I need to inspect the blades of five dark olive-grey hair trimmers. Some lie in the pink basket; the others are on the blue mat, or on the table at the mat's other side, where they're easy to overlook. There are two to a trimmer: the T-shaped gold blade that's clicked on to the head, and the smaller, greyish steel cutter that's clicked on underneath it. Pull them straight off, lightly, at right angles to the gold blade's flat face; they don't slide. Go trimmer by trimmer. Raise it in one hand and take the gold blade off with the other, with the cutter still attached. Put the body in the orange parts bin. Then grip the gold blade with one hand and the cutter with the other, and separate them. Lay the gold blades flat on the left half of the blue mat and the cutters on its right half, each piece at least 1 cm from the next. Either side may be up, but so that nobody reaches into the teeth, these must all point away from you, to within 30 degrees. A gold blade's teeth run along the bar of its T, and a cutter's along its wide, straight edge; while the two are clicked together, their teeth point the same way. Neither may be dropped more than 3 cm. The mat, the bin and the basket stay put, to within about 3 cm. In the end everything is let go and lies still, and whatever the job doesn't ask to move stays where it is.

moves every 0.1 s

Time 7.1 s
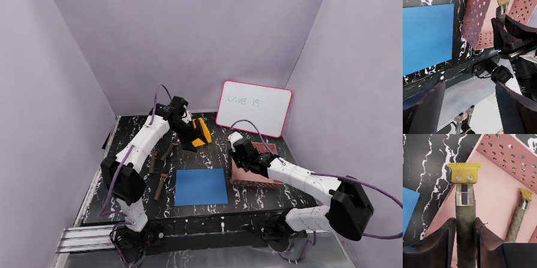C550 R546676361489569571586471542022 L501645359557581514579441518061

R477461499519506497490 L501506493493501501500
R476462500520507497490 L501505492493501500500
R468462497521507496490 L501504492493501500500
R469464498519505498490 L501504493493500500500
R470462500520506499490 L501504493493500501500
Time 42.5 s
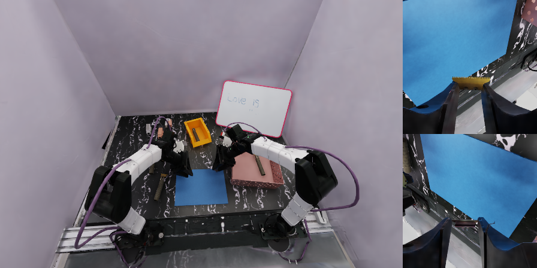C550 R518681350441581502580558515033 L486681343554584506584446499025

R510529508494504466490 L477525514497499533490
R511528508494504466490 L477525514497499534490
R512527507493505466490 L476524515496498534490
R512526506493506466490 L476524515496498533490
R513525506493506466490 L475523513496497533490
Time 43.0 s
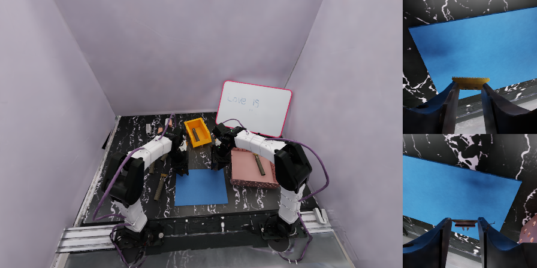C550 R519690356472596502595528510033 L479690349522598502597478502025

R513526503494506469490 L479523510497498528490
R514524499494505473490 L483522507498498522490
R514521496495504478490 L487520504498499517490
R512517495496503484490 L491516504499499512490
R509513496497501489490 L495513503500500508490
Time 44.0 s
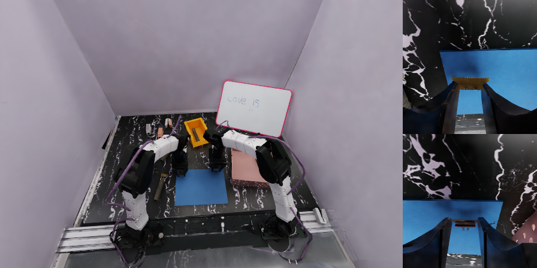C550 R521700359496600500600504504033 L475699351503600499600497505025

R504513494498499494490 L498511497498501505490
R503512494498499494490 L498510497498501505490
R504511493497499494490 L498509497498501505490
R505511492497499494490 L498508497498501505490
R505511491497499494490 L498507497499501504490
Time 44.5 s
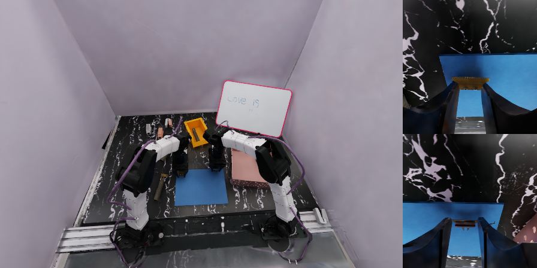C550 R521700359496600501600504504033 L474701351500600498600500504025

R505511491497499494490 L499504499
R505511491496499494490 L499500500
R505510492496500494514 L499500500500500500516
R505507493497500496513 L500499500500500500516
R504501496498500497513 L500499500500500500515
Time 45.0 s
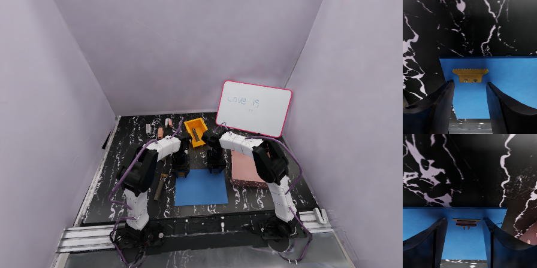C550 R521703358498600500600502505044 L474702351498600498600502504039

R505500497
R505500497
R504500498
hold
hold
hold
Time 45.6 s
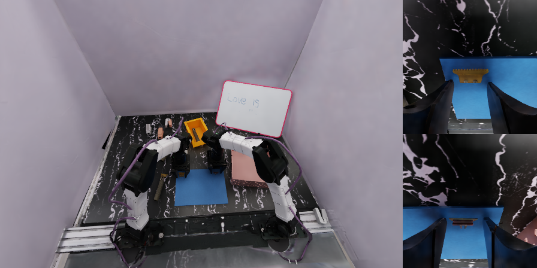C550 R522703357500600499600500504045 L474702351498600498600502504040

hold
hold
hold
hold
hold
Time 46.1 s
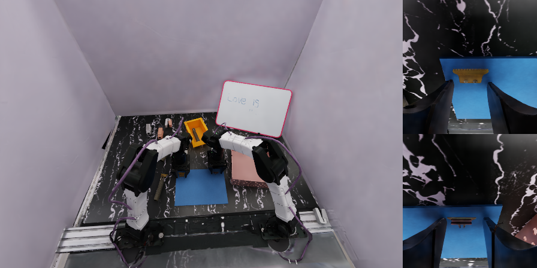C550 R522703357501600498600499504045 L474702351498600498600502504040

hold
hold
R498500501
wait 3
R498497502502500502500 L501497501501500499500
R498494502502500502500 L501494501
R497486504504500504500 L502486503504500497500
R496478505506500505500 L503478505507500496500
R496467506508500506500 L504468507509500495500
R495455506509500507500 L504460507510500494500
R501436505512500507500 L505455506507498492500
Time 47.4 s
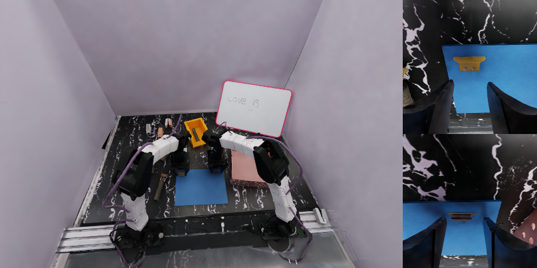C550 R522700357500600499600500504045 L474695351501600504600499504040

R506422505515499506500 L506453506504497490500
R515413506519499505500 L509453506501495487500
R513430507516499505500 L507465503500496489500
R520433506516499503500 L507465501498495488500
R530451508515500502500 L507466501498495487500
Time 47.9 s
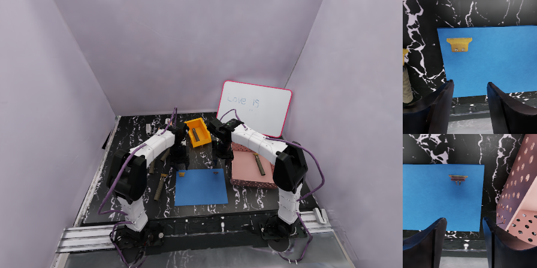C550 R526679357497599512600503506045 L477684353509599504599490508040

R540461510515500501500 L509462503499495486500
R543466510516499502500 L509463504499495486500
R547476509516499501500 L510465503499495486500
R545484512516498502500 L512465502499496486500
R544490514516497502500 L513466503499496486500
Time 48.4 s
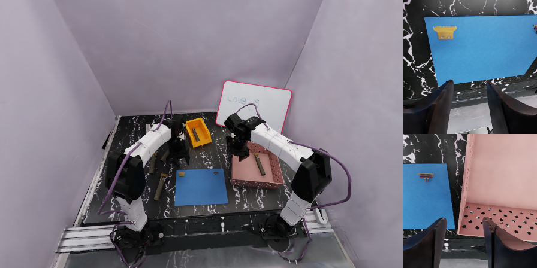C550 R544671358498598522600501505045 L479675354520598503597479514040

R532490516515497502500 L511471503500496488500
R531488518517497503500 L511473504500496488500
R532488518518496503500 L512474504499496488500
R539489517518497503500 L513470505499496487500
R532487517517498503500 L512474506500496489500
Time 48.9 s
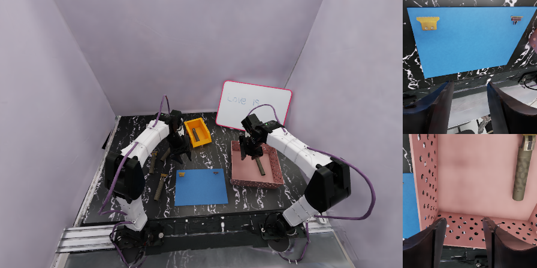C550 R560672361499595530600500505045 L483667355530595503594470518040

R530486518517497503500 L512476505499496489500
R529488518517495503500 L513478505498496489500
R536490517517495503500 L514475506497496487500
R530489516516496503500 L513479507498496489500
R527494517518495503500 L514479507497496488500
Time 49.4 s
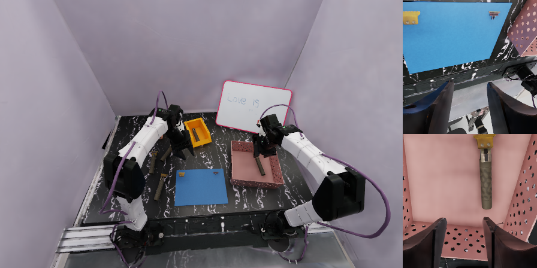C550 R575671364499592539600499504045 L486659356538593503590462522040

R525501518520494503500 L516476507496495487500
R522504517519494503500 L515476507497496487500
R516510518520496502500 L515476507497496487500
R504511521521495502500 L513478506497496488500
R497514520521495502500 L513480507497496488500
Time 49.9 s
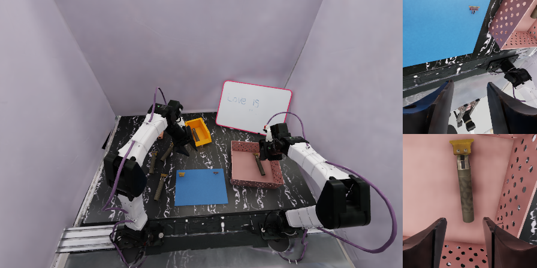C550 R584681364498589546600499506045 L490653358546589503585455527040

R496510520520496502500 L511482507497497489500
R496501523520496502500 L509485506498498490500
R496496523519497502500 L508486506498498491500
R496493522518497502500 L507488505499498492500
R495494519517498503500 L507488506499499493500
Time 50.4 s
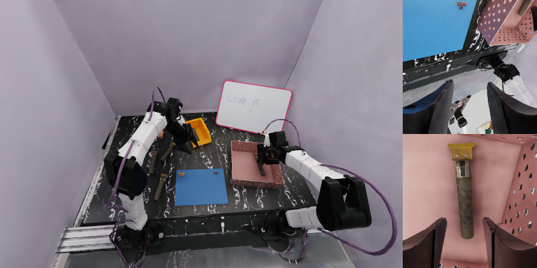C550 R584688365497585552600498508045 L493649358551586503581451531040

R496494517515498502500 L506489506499499493500
R496493516515498502500 L506489506500499493500
R496492516514498502500 L506490505500499493500
R495494515514498502500 L505490505500499493500
R495492514513498502500 L505491506500499493500
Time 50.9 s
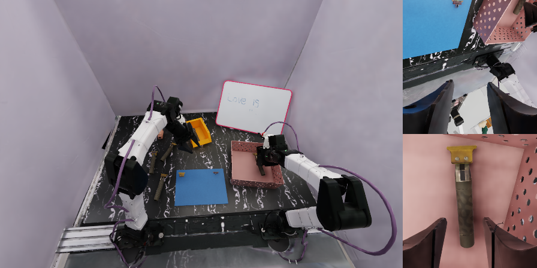C550 R584692366497583555600498508045 L493648358553585502580449532040

R495489514512498503500 L504491506501500494500
R496487514512498503500 L504492506501500494500
R496486514511498503500 L503492506501500495500
R496486512511498502500 L503493506501500495500
R496487512510498502500 L503494505501500495500
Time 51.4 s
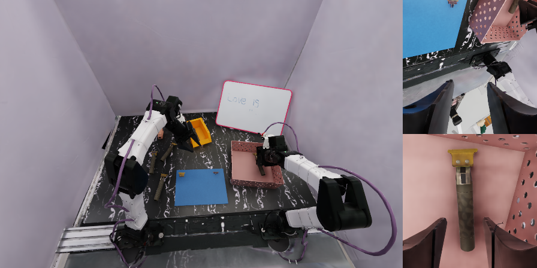C550 R583692366496582557600499508045 L494646359555583503578447533040

R496488511510498502500 L502497503501500497500
R497489510508499501500 L502499502
R498493507505499501500 L502500502
R500497504 L501500502
R500500502
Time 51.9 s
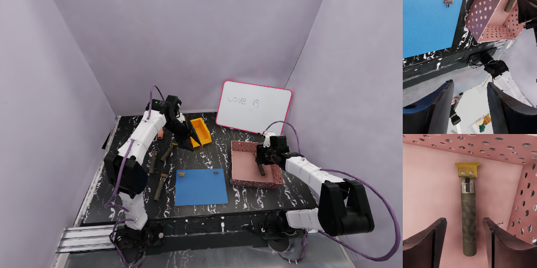C550 R582688369494577564599500510045 L494646360557582503577445532040

hold
hold
R501502499
R501502499
R501502499
R501502499
R501502499
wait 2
R500506500
R500509501 L500501499
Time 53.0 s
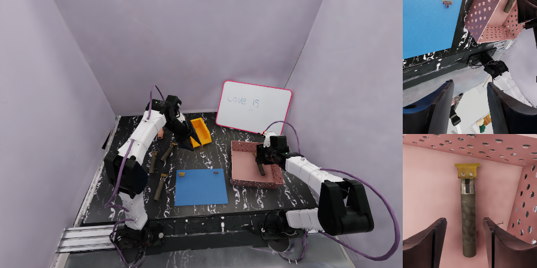C550 R582689369494577563599500510045 L494646360557582504577445532040

R501519503500499500500 L501501499
R501526504 L502502498499501500500
R501529504 L502502498500501500520
R499526506 L503502498500501500520
R498515509504499500500 L503503498500501500515
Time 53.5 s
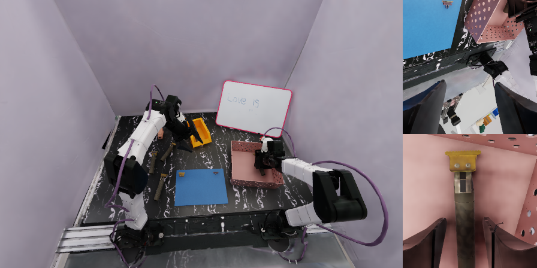C550 R583700368494580560599500510045 L495646360558582504577444532059

R498507510505499500500 L504503497
R499502508504499500500 L505504496
R499502503 L505504495499502501500
R499502500 L505504495
R499503499 L504504495
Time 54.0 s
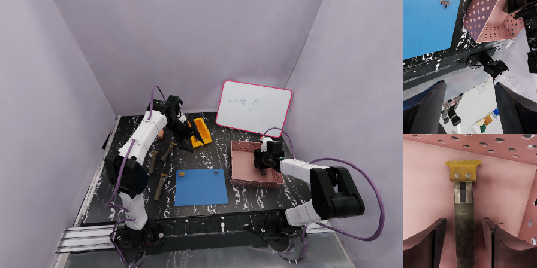C550 R583701370493577563599500511045 L496646360558582504577444531059

R499503499 L504504495
R499503499 L504505496499502501500
R499503499500499500460 L504505496
R499503498500499500460 L504505496
R499503497499500500467 L505506496
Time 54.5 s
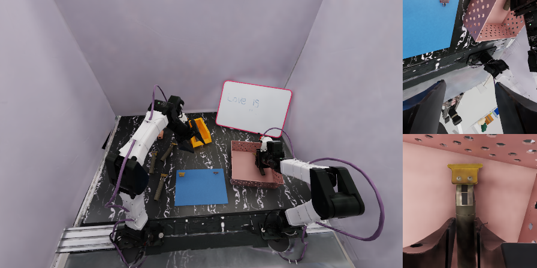C550 R583700371493576564599500511022 L497646359558582503577444530059

R500503496498500500479 L505506496
R500495496498500500479 L505506496499502501500
R500487496498500500479 L504507496
R500472496499499499490 L503507496
R500457497500499498490 L504507496
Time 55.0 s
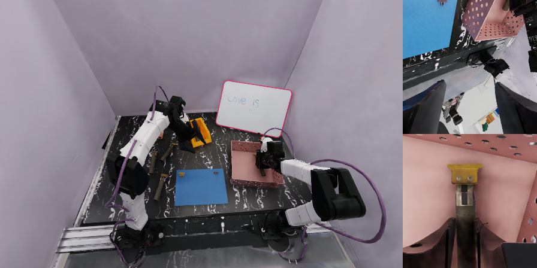C550 R583700369493578562599500512022 L498646359558581503577444529059

R500449502503498498490 L503507496
R499437510508497496490 L503506496
R499433512511496494490 L503506496
R499432509511496492490 L503506496499502501500
R499444508510497493490 L503506496
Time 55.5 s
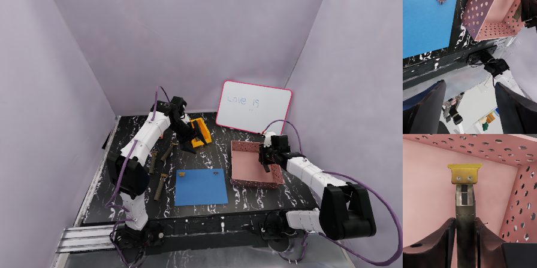C550 R583685369494576565599495515022 L499646358558581502577444529059

R491447505511496492490 L502506496
R483449502512495490490 L503506496
R481451502512496491490 L503506496
R474453502514496491490 L503507496
R471458502516499491490 L503507496
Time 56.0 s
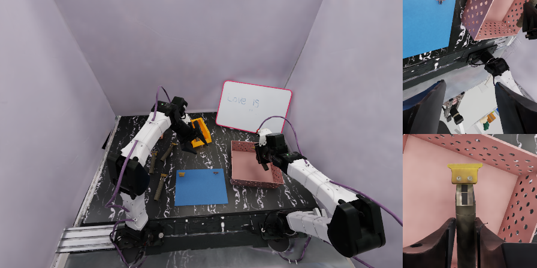C550 R575676366494572569596484525022 L500646358558581502578444529059

R464465498516499491490 L503507496
R473469500514501494490 L503506496
R476472499514504495490 L503506496
R476474499514505496490 L502505496
R467474497516504495490 L502505496499502501500
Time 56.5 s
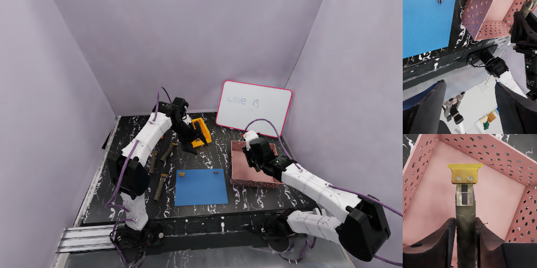C550 R561672361495566575590471532022 L501647358558581501578444529059

R471476498514503497490 L502505496
R473476500514505497490 L502505496
R472476501515505497490 L502505496
R464474500517504497490 L502504497
R467471502516504499490 L501503499
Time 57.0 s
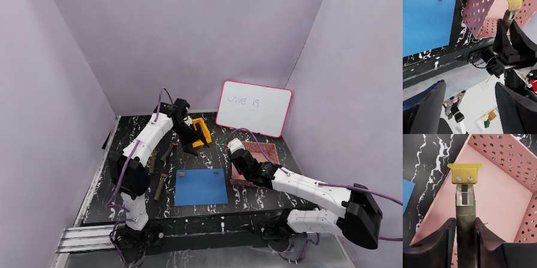C550 R547674355495561579584459537022 L502648356558582500578445528059

R467466505517505501490 L501502500
R465462506518505501490 L501502500
R457461503519504501490 L502502500
R462464502517503502490
R464465502517504502490 L502501500
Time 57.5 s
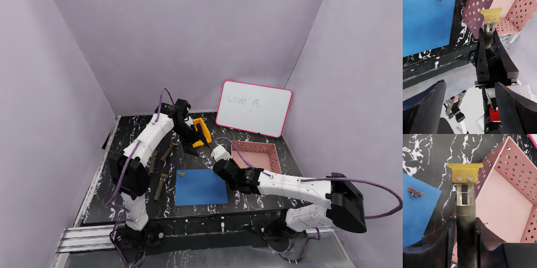C550 R533672351495554584578449537022 L502648356558582499579445527059

R465464502517505502490 L501501500501501500500
R459463500518504501490 L501502500
R464466499516503503490
R471467500514504503490 L504505500
R477467502514505504490 L507508500
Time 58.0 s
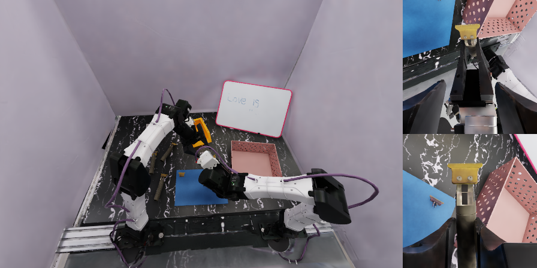C550 R521671348494546589573441535022 L503650356558582499579445527059

R476466502513505504490 L509510500
R482469501512504504490 L507506501
R489471502510505505490 L506506503
R496472505509506505490 L505506504
R497472506509506506490 L505508503
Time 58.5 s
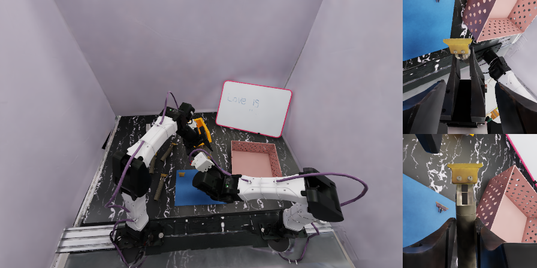C550 R517669347494542590572439534022 L506653355558582498579445526059

R496473505508505506490 L506507502
R496473505508505506490 L506507503
R496475504507505506490 L505505503
R498482502505504504490 L504504503
R501491501503502502490 L504504503
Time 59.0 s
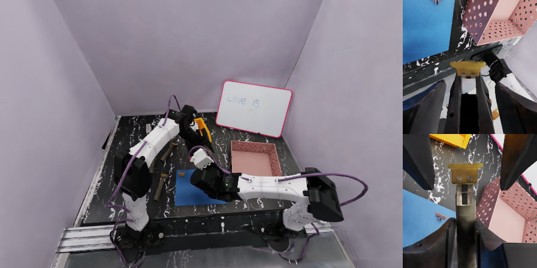C550 R515663348495536593577442527022 L508656355558582498579445526059

R504498500 L503503503
R504501499 L502501503
R503502499 L500500503
R503502499 L499500503
R503502499 L499500502
R503502499 L499500502
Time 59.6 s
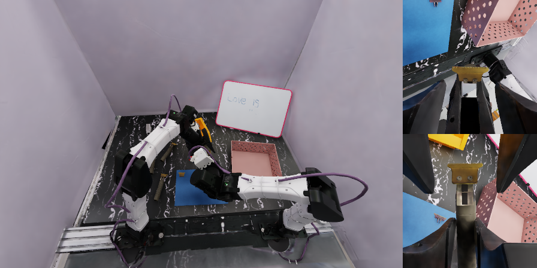C550 R515662349496535593577442526022 L508656355558581499579444526059

R503502499 L499500502
R502503499
R501503499
R500503500
R500503500
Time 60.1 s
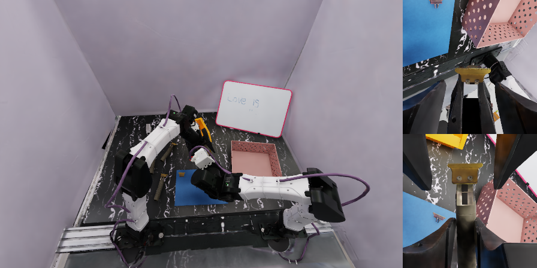C550 R516662348496535593577441526022 L508656356558582499579445526059

R500502500
R499502500
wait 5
R499500500 L502501500
L503503500
L505505501500501500486
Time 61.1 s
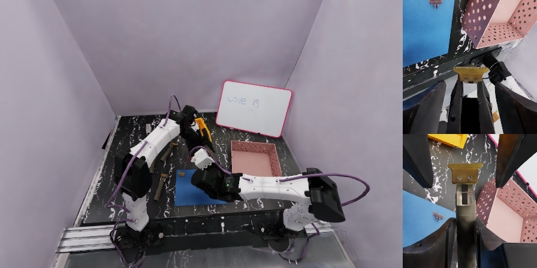C550 R516663348496536593576441526022 L508657356558582500579444526058

R500500500 L506507500500501501486
L506506500499502501489
L505506500
L504505500
L503502500
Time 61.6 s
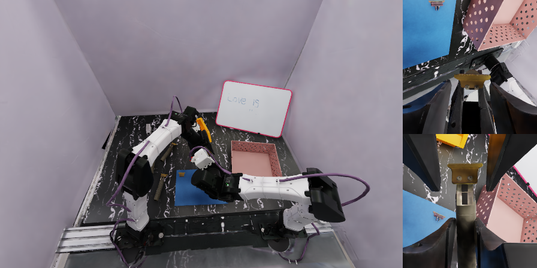C550 R516663348495536593576441527022 L509659356557582498580445526046

L503499500
L503499500
L503499500
L502498500
L501497500
L500497500
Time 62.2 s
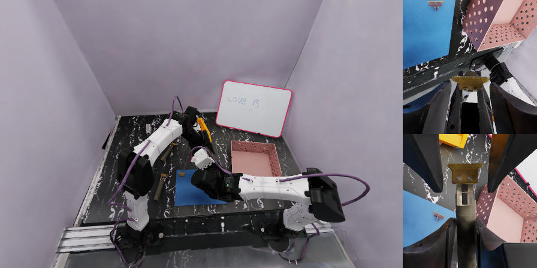C550 R516663348495536593576441527022 L510659356557582498580445526046

hold
hold
hold
hold
L500500500501500499460
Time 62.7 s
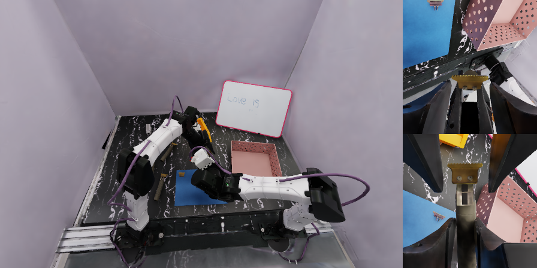C550 R516663348495536593576441527022 L510658356557582498580446526040

L500500500501500499460
L500500500501500499466
L500500500501500499476
L500500500501500499476
R499501500 L500500500501500499476
R503504500 L497496500
R505508500 L494492500
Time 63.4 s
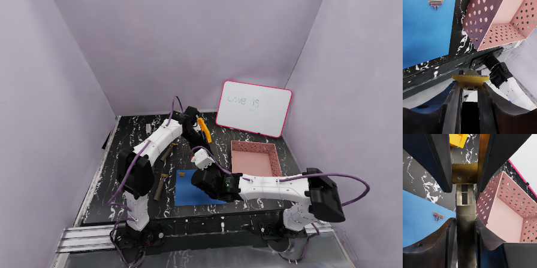C550 R516663348496536593576441526022 L510659356557582498580446526025

R508512500 L491488500
R510514499 L490485499
R511515499 L489482499
R513516499499500495490 L487480499
R515517499499501494490 L486478499
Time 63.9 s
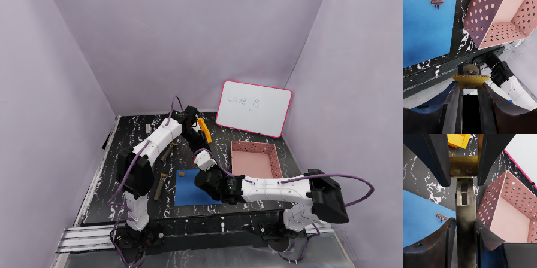C550 R517666348493535593578444527022 L509658356557582497580446525025

R514516500499501494490 L486478499
R510511501 L488478497
R507506502 L491479497
R505503502 L493481497
R503501502 L494483497
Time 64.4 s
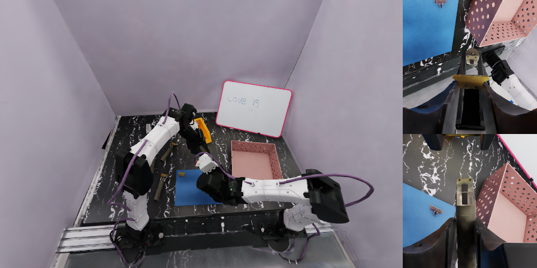C550 R520669348495536593576440527022 L506656356556583498581446525025

R502500502 L495485497
R503500502 L495485497
R503500502 L496485498
R502500501 L496486498
L498489498
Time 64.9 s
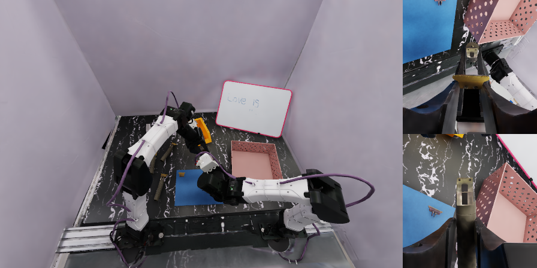C550 R521669348495536593576441526022 L505652356557582499580445525025

L500495498
hold
L501503500
L501503500
L501503501
L501504501
L501503501
L501503501
L501503501
L501503501
L501503501
R500501508499500501490 L493503501500500498490
R499501516498500502490 L485503501501501495490
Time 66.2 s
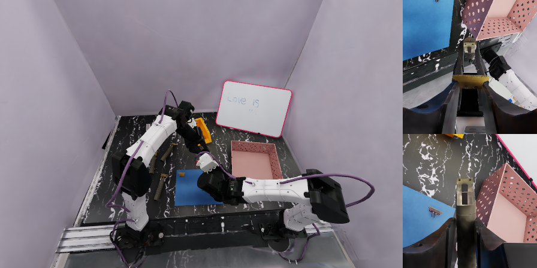C550 R521669349496536593576441526022 L505651355558581498579444525025

R497502530497500504490 L471503500503501491490
R493504540495499505490 L459500499506502487490
R487505545495498507490 L455493498509503484490
R481505548494496508490 L461489496511505482490
R475500549495494510490 L468491494511506482490
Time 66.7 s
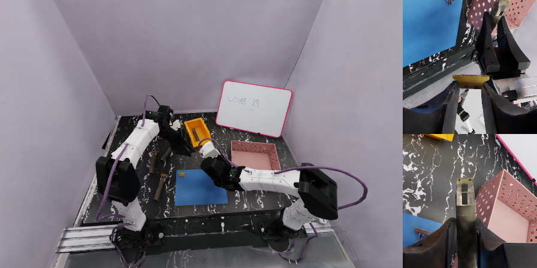C550 R524672363500541591579444525022 L489652356568573503570433524025

R474496551496494511490 L473495492510507482490
R475494540497494510490 L482496492508506486490
R475496540497494510490 L491496490507505487490
R474497541496494510490 L500496487507505488490
R473497548496494511490 L504497484506505487490
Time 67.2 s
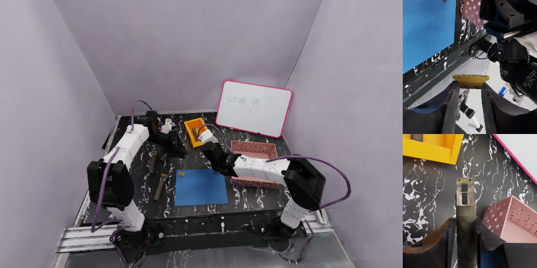C550 R520673378497545589583451528022 L482653353578562505561422516025

R477497541497495509490 L505497487506504489490
R475498539497495509490 L506497488506503489490
R471498538496494509490 L507498488506502489490
R467497545496495510490 L508499486505502489490
R473499536496495508490 L508497489504501491490
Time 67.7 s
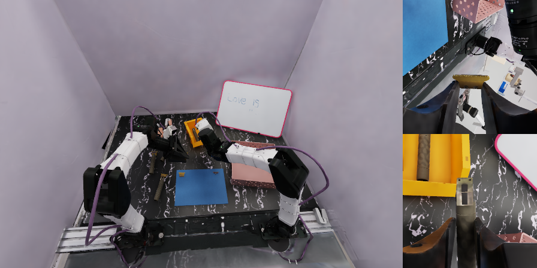C550 R513673393492548588586459530022 L484654349584554506553416509025

R476502535495496508490 L509496490504501490490
R474503534494496508490 L510498489504501490490
R469502541494496509490 L511499486503502489490
R473501534495497509490 L510498488503502490490
R476503533494497509490 L511497488503502490490
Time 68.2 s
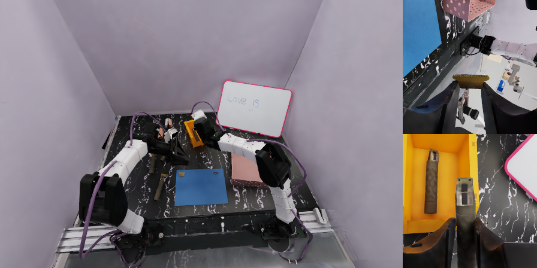C550 R506674407489551585588465532022 L486655346588546508546411505025

R475504533493497509490 L511498487503502489490
R470503540493497510490 L512499484503503489490
R476504532494497509490 L510497487503502490490
R478510530493497508490 L511497486504503488490
R479514529492497508490 L513498483505503486490
